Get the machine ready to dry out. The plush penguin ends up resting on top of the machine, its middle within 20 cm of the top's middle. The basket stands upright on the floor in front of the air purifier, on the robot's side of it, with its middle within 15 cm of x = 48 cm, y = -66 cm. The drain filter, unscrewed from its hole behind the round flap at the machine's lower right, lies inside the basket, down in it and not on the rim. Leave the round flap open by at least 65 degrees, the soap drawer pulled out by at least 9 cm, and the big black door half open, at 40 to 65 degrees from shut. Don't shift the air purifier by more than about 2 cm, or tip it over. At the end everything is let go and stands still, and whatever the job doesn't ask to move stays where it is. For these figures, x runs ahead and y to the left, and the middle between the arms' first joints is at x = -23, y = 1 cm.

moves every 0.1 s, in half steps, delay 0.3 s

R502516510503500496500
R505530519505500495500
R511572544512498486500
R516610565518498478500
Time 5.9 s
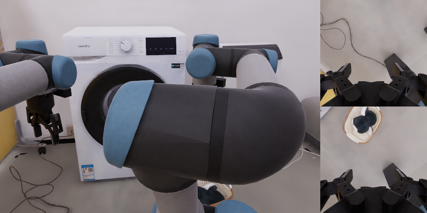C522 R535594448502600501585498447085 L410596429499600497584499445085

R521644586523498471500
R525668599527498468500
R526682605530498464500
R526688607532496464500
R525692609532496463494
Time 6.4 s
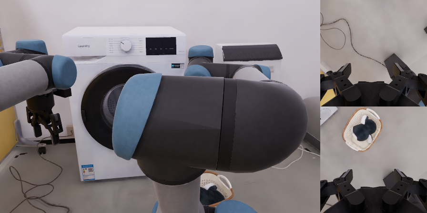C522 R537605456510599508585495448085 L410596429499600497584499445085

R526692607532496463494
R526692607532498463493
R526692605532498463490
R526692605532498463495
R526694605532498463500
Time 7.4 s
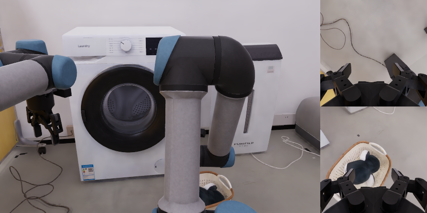C522 R546661491545580540582481446076 L410596429499600497584499445085

R494634550
R495590532
R495556517
R497532508
R498516502
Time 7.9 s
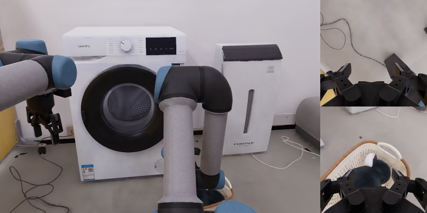C522 R547687504550574545581478445077 L410596429499600497584499445085

R498510498
R500504498
hold
hold
hold
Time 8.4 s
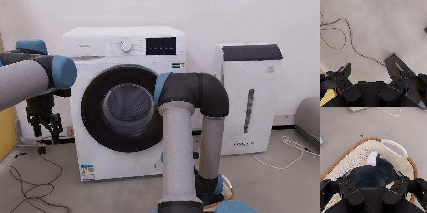C522 R546692506551573545581478445077 L410596429499600497584499445085

hold
R509508505
R516520513
R538546530
R556568545500498502500
R570588555
R579598563
R576596560500496502500
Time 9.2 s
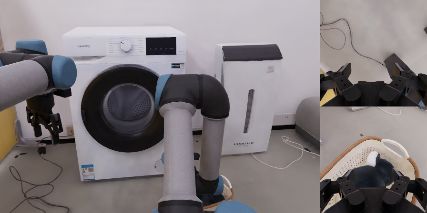C522 R548695507551573545581477446077 L410596429499600497584499445085

R570590555
R559576548
R550566540
R541558535
R536552532
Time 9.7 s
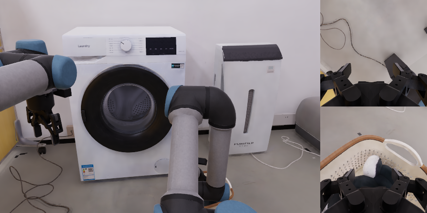C522 R558708515549574546582478447077 L410596429499600497584499445085

R528542527
R523532520
R516522515
R511514508
R505508505
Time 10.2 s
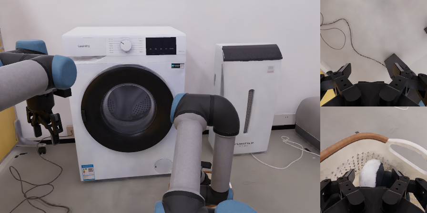C522 R564716521549574546582478448077 L410596429499600497584499445085

R504504503
hold
hold
hold
hold
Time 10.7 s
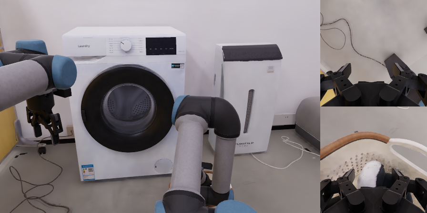C522 R566718522549574546582478448077 L410596429499600497584499445085

hold
R500500500502500500460
R500500500502500500460
R500500500500500500460
hold
R500500500500500500460
R498500500500500500460
R498500500500500500460
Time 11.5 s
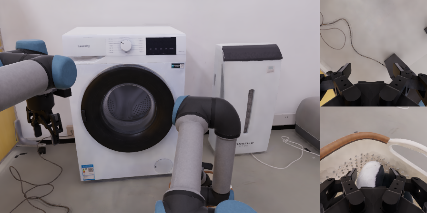C522 R566719522549574546582479447060 L410596429499600497584499445085

R498500500500500500461
R500500500500500500462
R500500500500500500462
hold
hold
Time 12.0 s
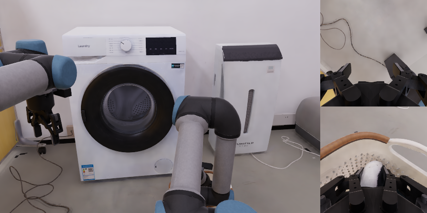C522 R566719522549574546582479447038 L410596429499600497584499445085

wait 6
R498492500502500500490
R498484498506500501490
R494462497512500502490
R492440499520500503490
R490410500526500504490
R488388500532500505490
R488358502534500505490
R485338504534500505490
R488318500532502505490
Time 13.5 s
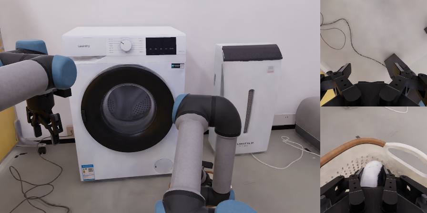C522 R565713521548571551583483446038 L410596429499600497584499445085

R488306496528502504490
R494298487522502503490
R497292479516500502490
R499316478510500502490
R502342476
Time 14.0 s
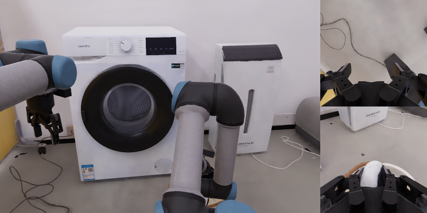C522 R563690521547564561583494444038 L410596429499600497584499445085

R501390482
R502430488
R501460492
R503478496
R502488498
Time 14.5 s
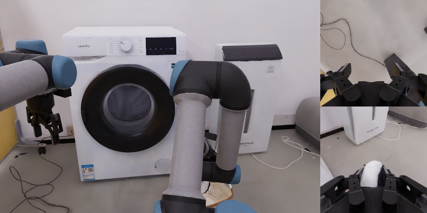C522 R563665518546561565583497444038 L410596429499600497584499445085

R502492500
hold
hold
hold
hold
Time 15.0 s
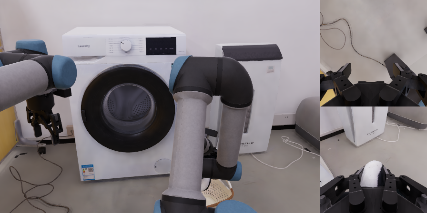C522 R563661518546561565583497444037 L410596429499600497584499445085

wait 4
R500482500499496496490
R498460502497490493490
R494406501496478485490
R488356500493468479490
R476312496492458472490
R467282493493450469490
R455266487493446467490
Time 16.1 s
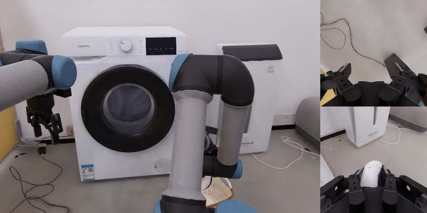C522 R562656518545560566585495447037 L410596429499600497584499445085

R448258482493444465490
R437258478496444461490
R429258477496442461490
R421260477498442459490
R412260478501442458490
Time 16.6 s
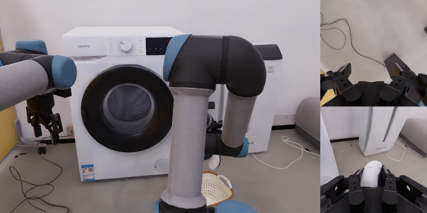C522 R557624518537556574593479470037 L410596429499600497584499445085

R404262479503440456490
R396262480505440456490
R387266484507438455490
R383268486507438455490
R374272492509436453490
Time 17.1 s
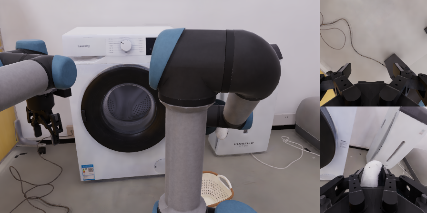C522 R546589515524550583591459499037 L410596429499600497584499445085

R369274496512436451490
R362278503516434450490
R355282508518434448490
R347290519520432447490
R342294526525432445490
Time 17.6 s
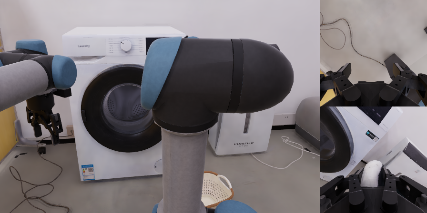C522 R528555515507543590574438524037 L410596429499600497584499445085

R336306541527430443490
R330316552531430442490
R323332572536430441490
R319344585540430439490
R315366607544432440490
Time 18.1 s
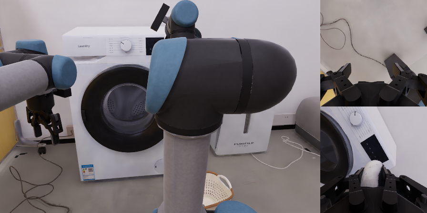C522 R506524519485534593543418537037 L410596429499600497584499445085

R315384623546434440490
R318414644542442450490
R321436658535450459490
R331468674524462473490
R339492685515470484490
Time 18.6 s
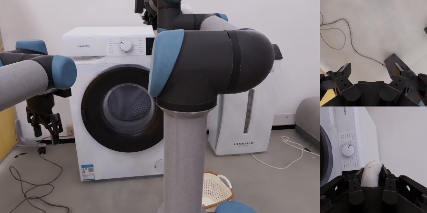C522 R482503531463525590506404529037 L410596429499600497584499445085

R355516688507478491490
R369534688505484497490
R398546662502490498490
R422552636500494500490
R443554606
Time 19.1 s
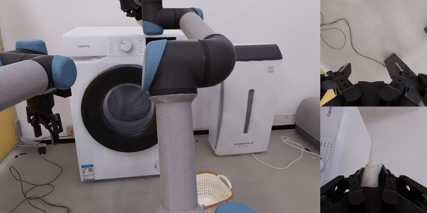C522 R455496560447519583484402513037 L410596429499600497584499445085

R458552585
R470548564
R478544549
R485536534
R488528524
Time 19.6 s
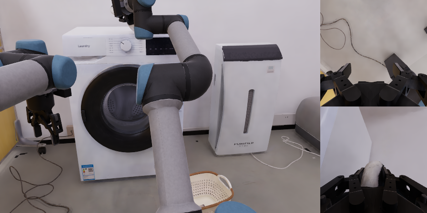C522 R444503581444519581484402512037 L410596429499600497584499445085

R492522515
R493516509
R495514507
R495512505
R495512503
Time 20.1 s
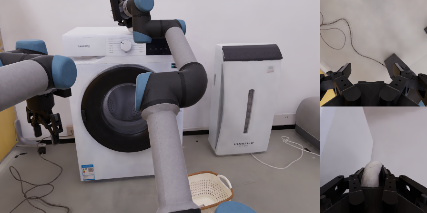C522 R442507586444519581484402512036 L410596429499600497584499445085

R495512503
R495510503
R495510503
R498510502
R498508502
R498508502
R500506502
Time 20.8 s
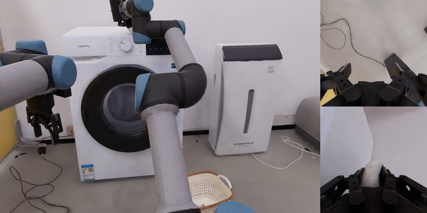C522 R442507586444519581484402511036 L410596429499600497584499445085

R500506502
R500506502
R500506502
R500506502
R500506502
R500506502
R500506502
R500506502
R500506502
R500506502500500500539
R500506502500500500539
R500506502500500500539
R500504502498500500539
R502504502498500500537
R502502500498500500522
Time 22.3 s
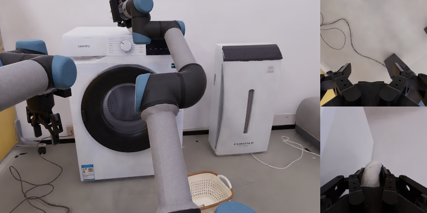C522 R441508586444519581484402511037 L410596429499600497584499445085

R502498498500500500507
R502496498
R502496498
R503494496
R503492496
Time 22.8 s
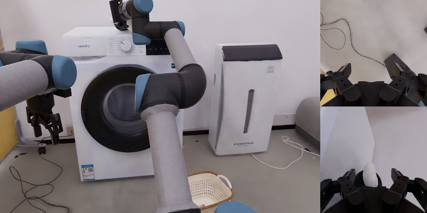C522 R441509587444520581484402513075 L410596429499600497584499445085

R501492496
R500492498
R500494498
R506494489
R513494480
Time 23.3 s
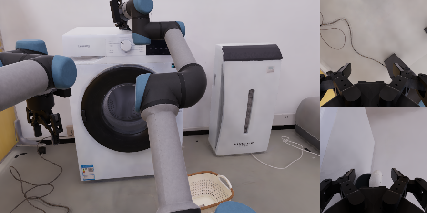C522 R441509587444519581484402512075 L410596429499600497584499445085

R532486452
R550480429
R568472401
R581466381
R599476356500504498500
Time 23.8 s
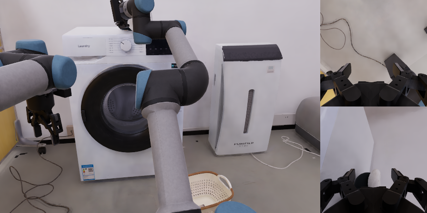C522 R443507584444519581484402512075 L410596429499600497584499445085

R613488335498508498500
R629510322493512493495
R640528313486516486495
R648552315481518481493
R656568318477520476490
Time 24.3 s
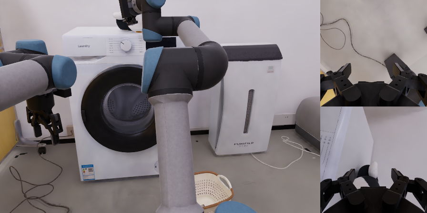C522 R456503566445519581484402512075 L410596429499600497584499445085

R659588324473522476493
R662602331471524475500
R662618341469524475495
R662628347469526475500
R660642357469526477500
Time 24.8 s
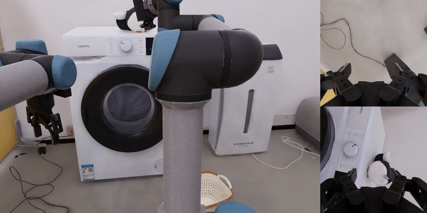C522 R479509538456532584476406523068 L410596429499600497584499445085

R657650363469526477500
R654662372467526479495
R653670378467526481495
R647680385464524482493
R645686391464524484490
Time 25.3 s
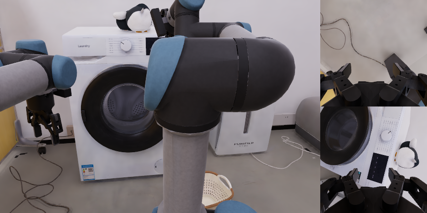C522 R503527515472549583469414540064 L410596429499600497584499445085

R637694398464524484493
R632700403462522486495
R625708410461520488494
R621714414461518488500
R614720421459516490495
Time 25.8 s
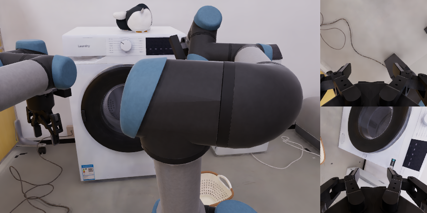C522 R525553498487565575468426559057 L410596429499600497584499445085

R607724426459514492495
R598730432459510494494
R591732437458508496495
R582738444458504497500
R573742449456500497500
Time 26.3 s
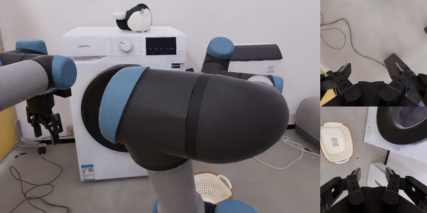C522 R543585486498579562470441575052 L410596429499600497584499445085

R564746453456494499500
R555748458455490501500
R546750465455486503500
R537752467455482505500
R529754472455480505500
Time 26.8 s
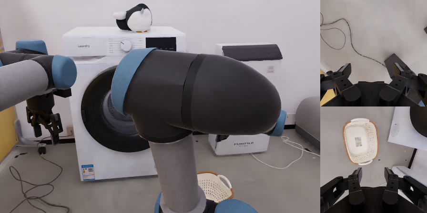C522 R555620478501590543470459586047 L410596429499600497584499445085

R520756477456478507500
R513750482467482505500
R506744485477488505500
R502704488488492502500
R500664490494496501500
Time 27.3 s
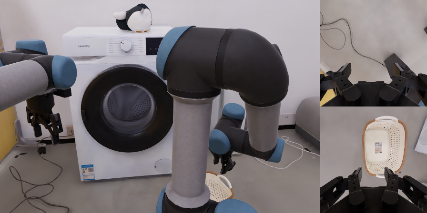C522 R561657475496597522463478590047 L410596429499600497584499445085

R498610490
R497568491
R499538492
R499520494
R499512494
